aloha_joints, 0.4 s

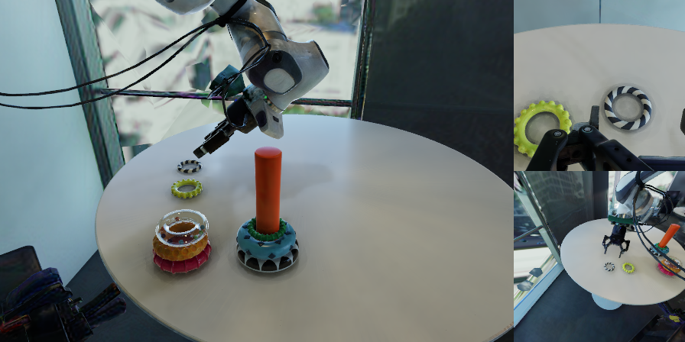R joints 4 52 6 -77 37 95 45, 586 250 60, -50 59 -64, 76 65 0, 78. Camera 205 -433 414, 55 68 -48, 78 -63 0
[0.063, 0.903, 0.100, -1.335, 0.641, 1.655, 0.778, 0.89]

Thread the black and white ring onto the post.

[0.067, 0.876, 0.099, -1.374, 0.641, 1.671, 0.778, 0.88]
